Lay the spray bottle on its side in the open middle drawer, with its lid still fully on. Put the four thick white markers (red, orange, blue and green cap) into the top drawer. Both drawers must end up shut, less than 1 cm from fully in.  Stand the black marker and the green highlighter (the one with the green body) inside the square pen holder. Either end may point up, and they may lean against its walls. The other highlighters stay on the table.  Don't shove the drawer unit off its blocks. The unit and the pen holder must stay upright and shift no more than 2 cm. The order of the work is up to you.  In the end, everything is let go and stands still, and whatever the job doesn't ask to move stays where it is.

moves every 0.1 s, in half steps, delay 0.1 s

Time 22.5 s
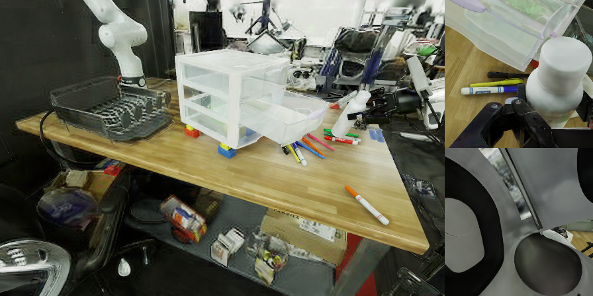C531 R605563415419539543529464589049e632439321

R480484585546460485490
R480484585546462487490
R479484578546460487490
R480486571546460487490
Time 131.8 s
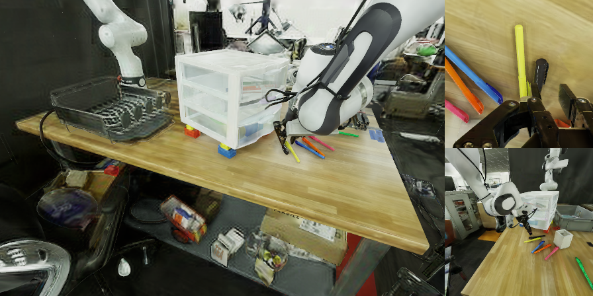C531 R563596415500593537400500500023e591457317

R501554514
R500558520
R497552525
R491544528
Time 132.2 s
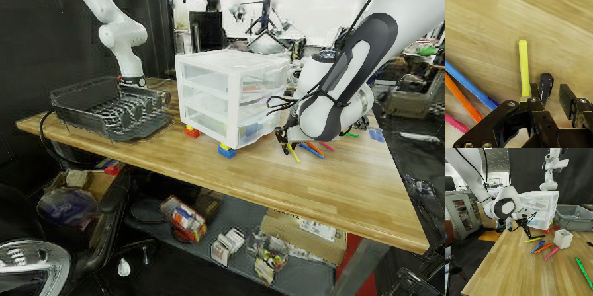C531 R564601414500593535400500500023e590460319

R489534527
R489526525
R489520525
R490518522
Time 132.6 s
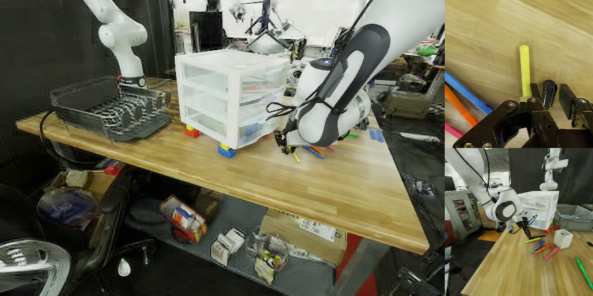C531 R564603415500593536400500500023e590462320

R490516522
R492516522
R492516522504498499476
R494516520504500499476
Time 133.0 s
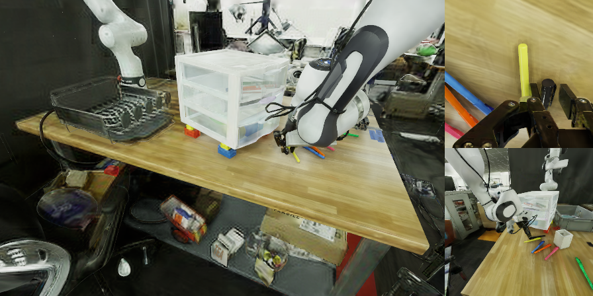C531 R564604416500593536400500500021e589463320

R494514513502500500478
R498508509502500500486
R500508502500500498486
R502508500500500498486
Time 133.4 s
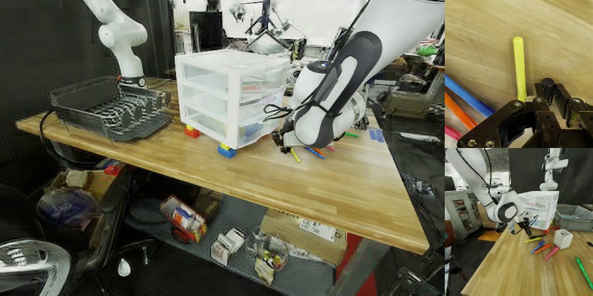C531 R563605418499593538400500499014e589465321

R504508497
R504508497
R504508497
R504508497
R507488493
R512466489
R516436476
R517406462
R516410458
